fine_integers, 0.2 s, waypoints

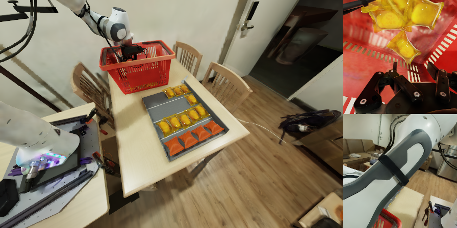R 479 471 139, -11 18 -98, -96 -28 6, 70. Camera 385 -421 575, 29 53 -80, 88 -48 -1
47866,47091,13913,-24373,18361,3059,6982

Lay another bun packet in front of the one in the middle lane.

48042,47103,13257,-24861,17473,3252,7489
